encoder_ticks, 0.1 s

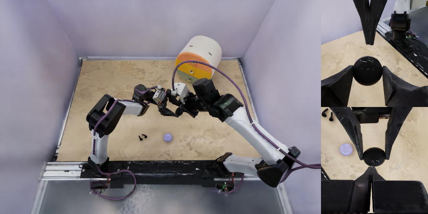R joints 39 69 73 -51 -11 -23, 229 -96 240, 40 57 -72, 88 -45 13, 0. L joints -35 116 61 79 81 -14, 249 -78 190, -45 -89 7, -89 44 -14, 49. Camera -156 15 951, 49 -1 -87, 0 -100 1
2493,2829,2878,1468,1924,1789,0,1646,3372,2737,2953,2966,1884,49

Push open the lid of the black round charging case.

2494,2829,2887,1459,1934,1792,0,1639,3369,2753,2917,2979,1891,6
